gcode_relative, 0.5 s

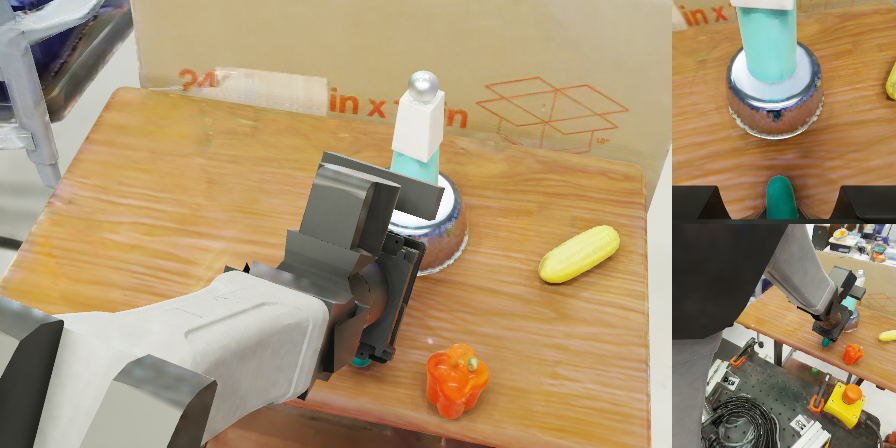R 478 -63 18, 70 -10 -71, -14 -99 0, 28. Camera 80 -147 639, 62 17 -77, 27 -96 0

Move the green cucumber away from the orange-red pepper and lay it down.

G91 G1 X0.3 Y0.2 Z0.2 A0.0 B0.0 C0.0 S14.5
